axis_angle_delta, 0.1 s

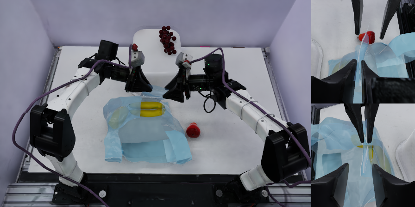R 314 -22 256, 13 96 -24, 97 -18 -16, 40. L 333 40 252, -7 -95 -29, -98 1 19, 6. Camera -168 12 974, 51 1 -86, 0 -100 -1

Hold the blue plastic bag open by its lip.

right position: 1.0 1.0 -1.2; rotation: -0.45 0.28 -0.85 2.3; gripper: 3.9
left position: 0.0 0.0 0.0; rotation: -0.36 0.84 -0.41 0.1; gripper: 0.0
